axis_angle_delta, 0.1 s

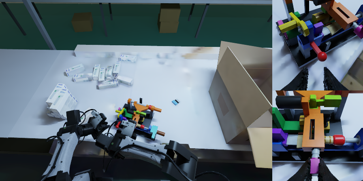R 253 38 141, 77 -26 -58, -32 -95 -1, 10. L 272 175 149, 48 -67 -57, -78 -62 7, 22. Camera -53 -8 872, 62 3 -78, 4 -100 -1

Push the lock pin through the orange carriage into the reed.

right position: 0.6 -0.2 0.0; rotation: 0.83 0.54 -0.11 0.3; gripper: 0.0
left position: 0.0 0.0 0.0; gripper: 2.2
